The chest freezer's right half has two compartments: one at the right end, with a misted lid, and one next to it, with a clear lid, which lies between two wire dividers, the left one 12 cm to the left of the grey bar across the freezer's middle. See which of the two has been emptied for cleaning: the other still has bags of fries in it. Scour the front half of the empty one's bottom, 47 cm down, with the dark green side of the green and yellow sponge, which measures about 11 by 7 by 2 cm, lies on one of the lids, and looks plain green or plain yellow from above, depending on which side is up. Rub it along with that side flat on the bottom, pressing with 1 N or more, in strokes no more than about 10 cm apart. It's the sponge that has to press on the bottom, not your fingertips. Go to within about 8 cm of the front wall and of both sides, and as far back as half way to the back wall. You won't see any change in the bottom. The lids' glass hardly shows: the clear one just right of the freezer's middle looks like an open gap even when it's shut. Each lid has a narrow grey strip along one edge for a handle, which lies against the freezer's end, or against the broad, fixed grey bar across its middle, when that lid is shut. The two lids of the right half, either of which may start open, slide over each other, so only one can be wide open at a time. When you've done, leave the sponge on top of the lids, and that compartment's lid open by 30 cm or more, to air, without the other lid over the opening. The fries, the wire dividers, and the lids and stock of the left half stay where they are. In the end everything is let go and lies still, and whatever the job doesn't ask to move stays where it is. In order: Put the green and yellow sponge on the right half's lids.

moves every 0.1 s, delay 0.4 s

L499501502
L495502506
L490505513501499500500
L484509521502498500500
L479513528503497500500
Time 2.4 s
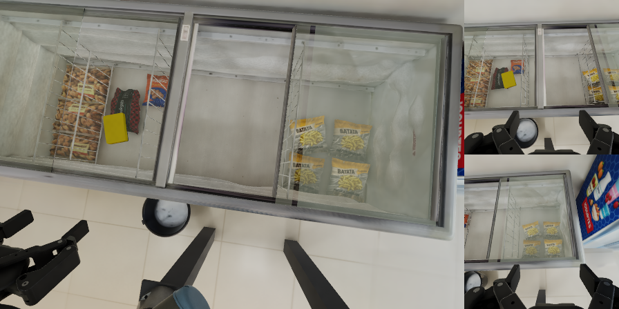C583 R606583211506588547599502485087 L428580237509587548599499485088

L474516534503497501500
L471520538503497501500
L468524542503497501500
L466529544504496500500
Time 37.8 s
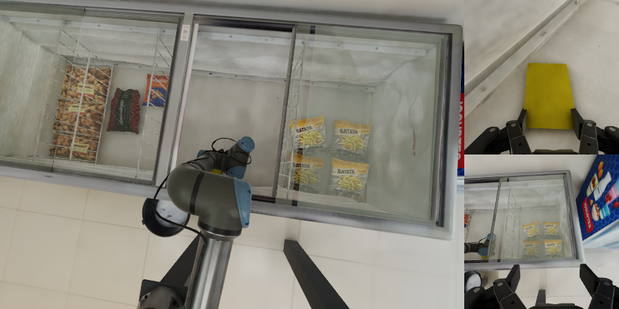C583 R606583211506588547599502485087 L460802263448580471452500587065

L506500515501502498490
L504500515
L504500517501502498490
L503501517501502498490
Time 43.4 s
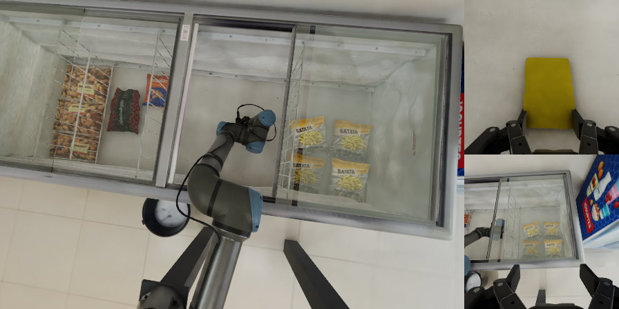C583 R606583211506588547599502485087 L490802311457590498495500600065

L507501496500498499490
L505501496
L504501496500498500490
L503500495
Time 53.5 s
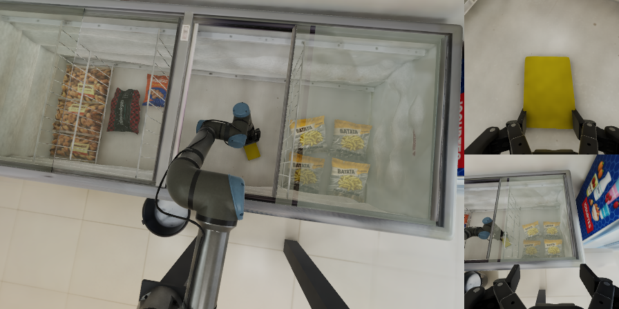C583 R606583211506588547599502485087 L504802296512592464405500468065

L499502511500496500490
L499502511500496501490
L499502512500495501490
L499502517500493501490
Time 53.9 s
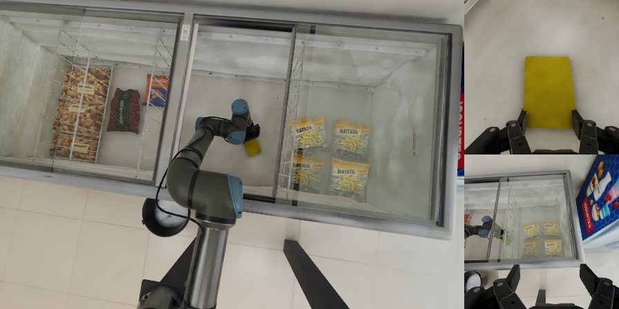C583 R606583211506588547599502485087 L504802301515593465407500462065

L498502516500493500490
L498502510501496500490
L499502510500494500490
L501502511500490501490
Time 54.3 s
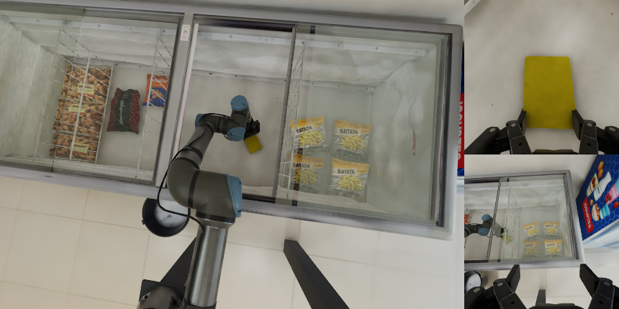C583 R606583211506588547599502485087 L504802306516593466410500457065

L502501514500489501490
L506502506500489500490
L511502503501489500490
L512502500500489500490
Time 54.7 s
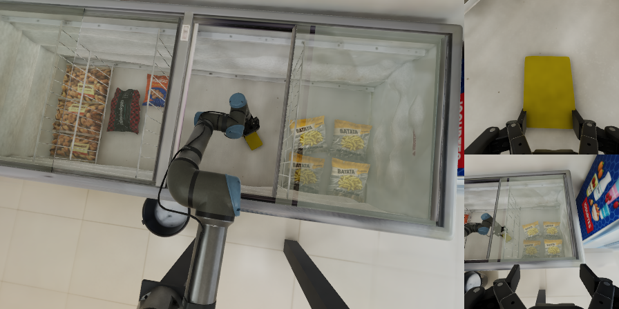C583 R606583211506588547599502485087 L505802311519593468414500448065

L514501499500491500490
L515501497500492500490
L515502495500492500490
L516500495500493500490
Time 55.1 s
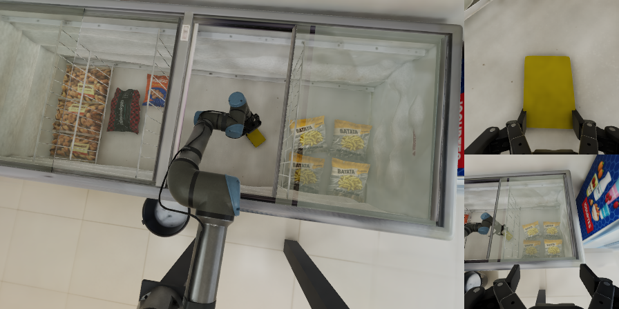C583 R606583211506588547599502485087 L507802313523593471421500438065

L516500496500495500490
L516501496500496500490
L516501496
L515502494
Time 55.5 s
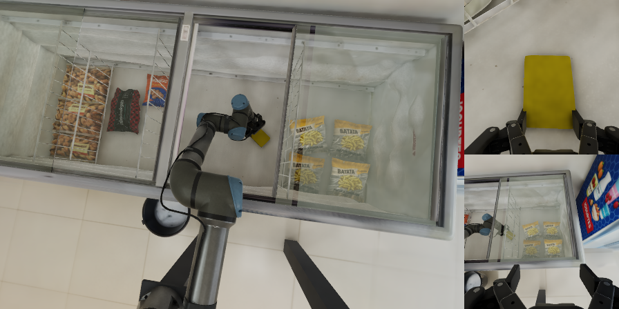C583 R606583211506588547599502485087 L512802312525593474428500430065

L514502493
L508502489
L503502485500502500490
L499501484500504500490
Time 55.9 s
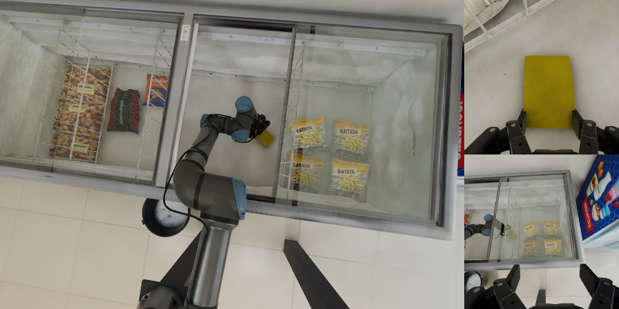C583 R606583211506588547599502485087 L518802311527593475432500427065

L498501484500505500490
L498501484500504501490
L498501483500504501490
L498501483500505501490
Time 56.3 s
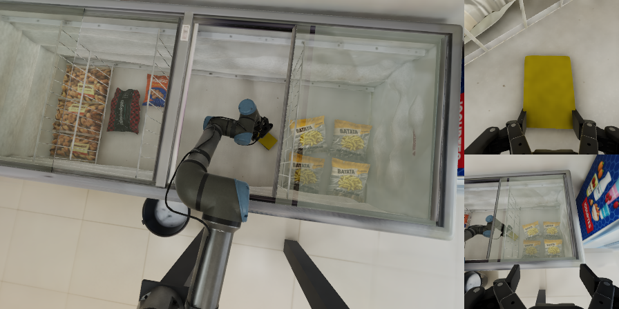C583 R606583211506588547599502485087 L521802307527593475431500428065

L497501486500504500490
L498501485500504500490
L498501485500504500490
L498500483500506500490
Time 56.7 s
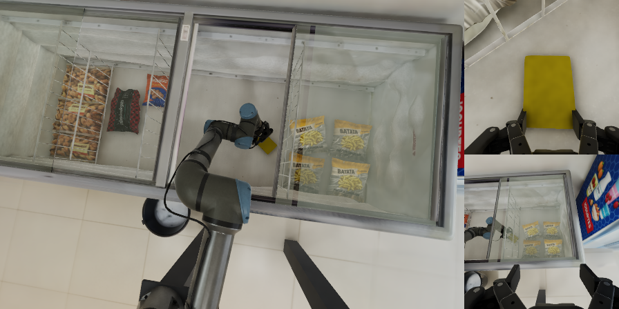C583 R606583211506588547599502485087 L521802301525593474427500432065

L498500483500506501490
L498500486500505501490
L499501486500504501490
L498501485500504500490
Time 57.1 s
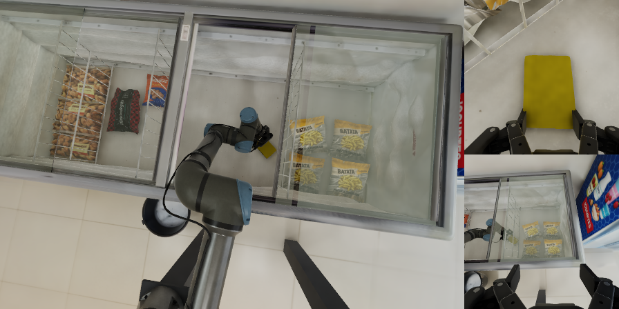C583 R606583211506588547599502485087 L520802296524593472424500435065

L498501482500505500490
L498501482500505500490
L498501485500504500490
L498501486500504500490
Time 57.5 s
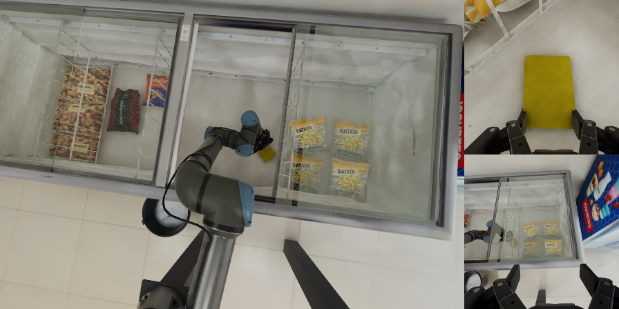C583 R606583211506588547599502485087 L520802291522593471420500440065

L498501485500504501490
L499500483500504501490
L499500483500504501490
L498501484500503500490
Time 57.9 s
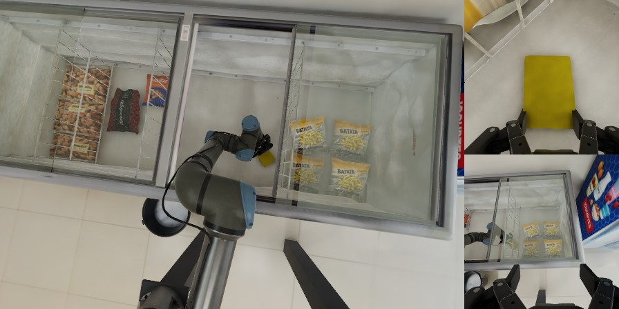C583 R606583211506588547599502485087 L520802285521593470417501444065

L498501485500503500490
L498501484500503500490
L498501483500504500490
L498501483500504500490
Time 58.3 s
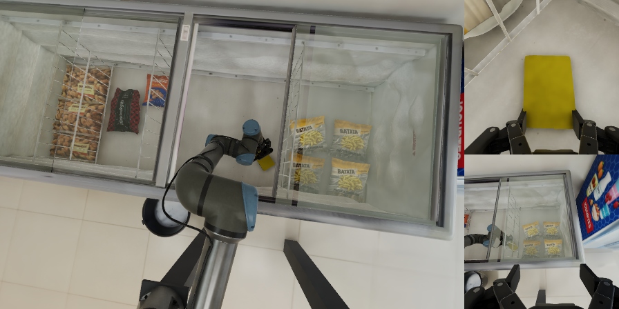C583 R606583211506588547599502485087 L520802279519593469414500448065

L498501485
L498500485500503501490
L498500484500504501490
L498500483500505501490
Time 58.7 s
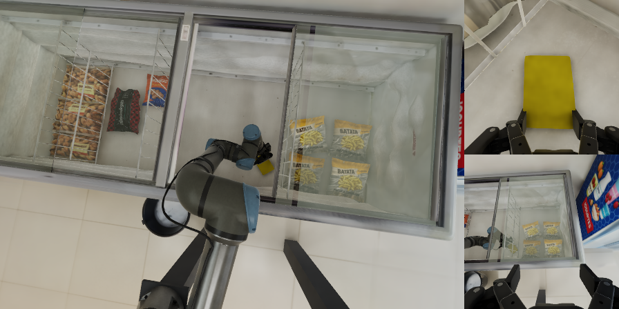C583 R606583211506588547599502485087 L519802273518593468412501452065

L498501483500504500490
L498501487500503500490
L498501487500504500490
L499501488500505500490
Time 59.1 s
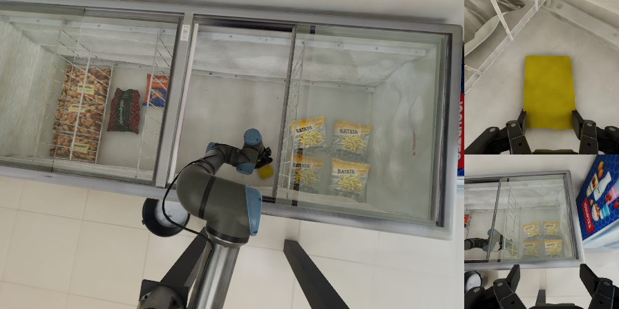C583 R606583211506588547599502485087 L519802267516593467410500456065

L498501487500505500490
L498501488500505501490
L498500489500504501490
L499497493
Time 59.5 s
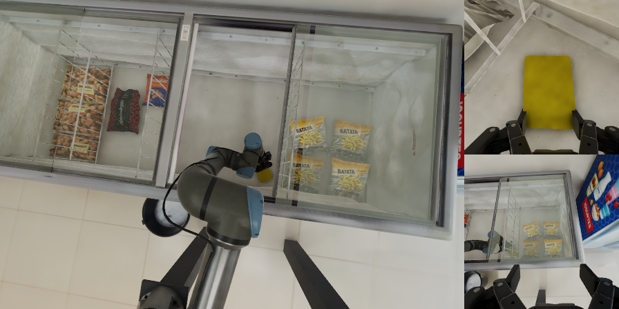C583 R606583211506588547599502485087 L518802263515593467409500459065

L499494497
L497490504
L495487508
L494490508
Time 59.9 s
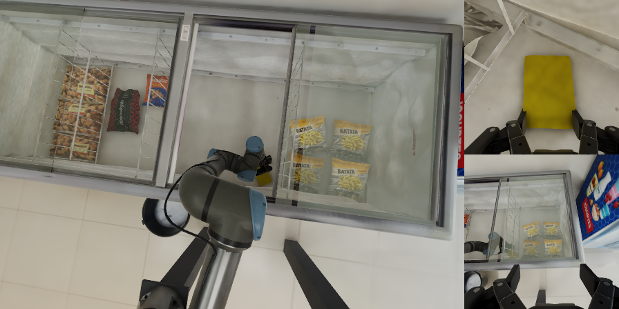C583 R606583211506588547599502485087 L518802259513593466407500464065

L494490508
L494490509
L494490508
L496495505
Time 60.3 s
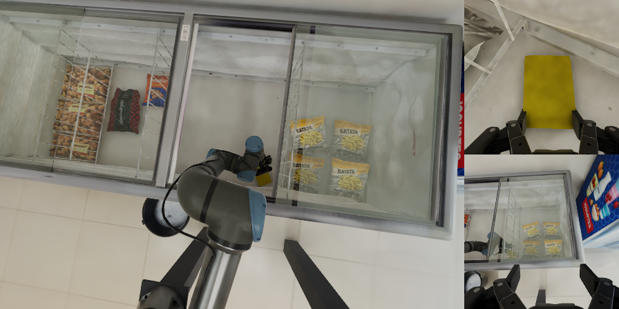C583 R606583211506588547599502485087 L517799259513593466406500465065

L498498502
L499499503
L499499503
L499499503
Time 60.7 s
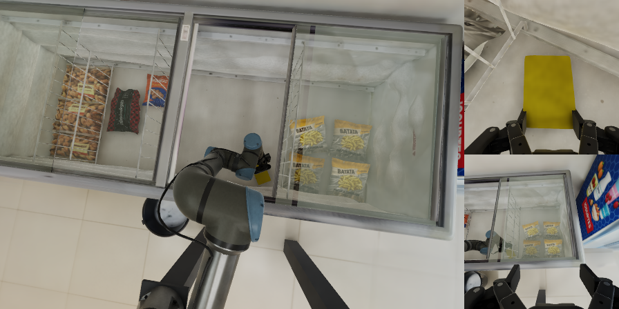C583 R606583211506588547599502485087 L516796261513593466406500465065

L499500502
L499500502
hold
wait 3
L499492505500499500490
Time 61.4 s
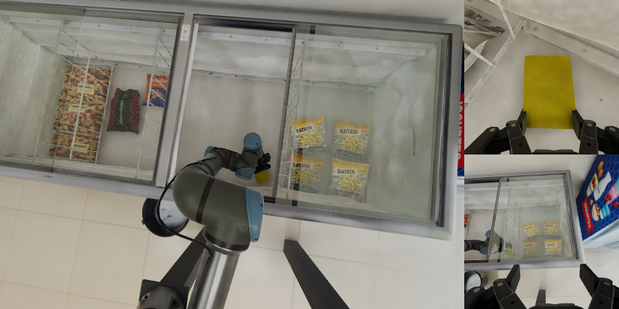C583 R606583211506588547599502485087 L515796262513593466406500465065

L497470520500495500490
L493437540500489500490
L488404557501484499490
L480377564501480499490
L472358562501477499490
L479404539501484500490
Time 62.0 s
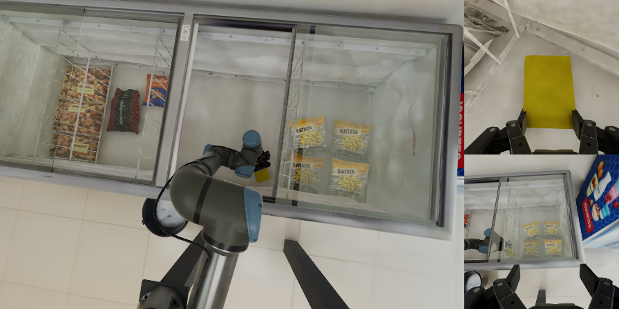C583 R606583211506588547599502485087 L515790266514593466408500462065

L475399531501483499490
L470389524501481499490
L473399521500483499490
L473406513500485499490
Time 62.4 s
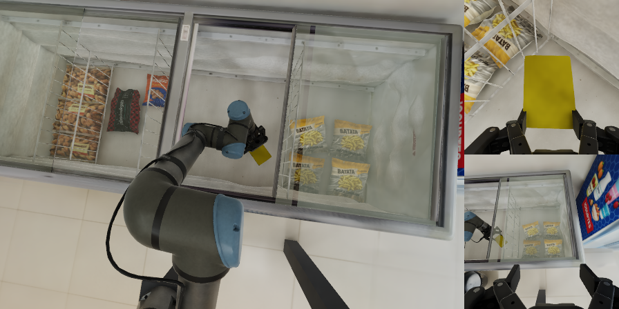C583 R606583211506588547599502485087 L507747288522593472419501441065

L471409504500485499490
L463385501501480499490
L472413495500484499490
L483446495500490499490
